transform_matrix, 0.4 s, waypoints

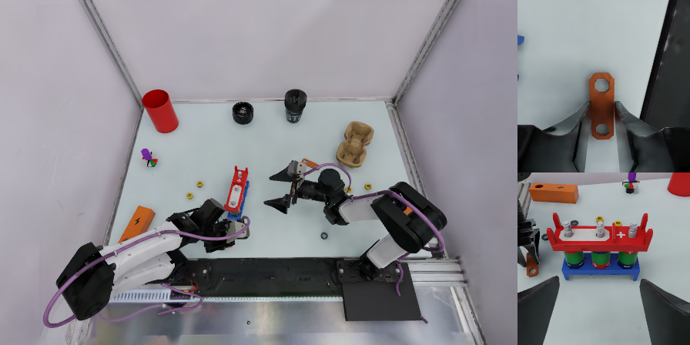R 231 5 150, 20 98 -4, 98 -21 0, 87. L 96 167 18, 6 -48 -87, -99 -14 1, 25. Camera -183 30 969, 51 1 -86, 0 -100 -2
right matrix: 0.012 0.979 0.205 0.231 0.038 -0.205 0.978 0.005 0.999 -0.004 -0.039 0.150; gripper: 0.087
left matrix: 0.121 -0.991 0.060 0.096 -0.864 -0.135 -0.484 0.167 0.488 0.007 -0.873 0.018; gripper: 0.025

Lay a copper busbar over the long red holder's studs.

right matrix: 0.010 0.979 0.205 0.231 0.036 -0.205 0.978 0.005 0.999 -0.002 -0.038 0.150; gripper: 0.088
left matrix: 0.169 -0.985 0.017 0.084 -0.892 -0.160 -0.424 0.180 0.420 0.056 -0.906 0.096; gripper: 0.013
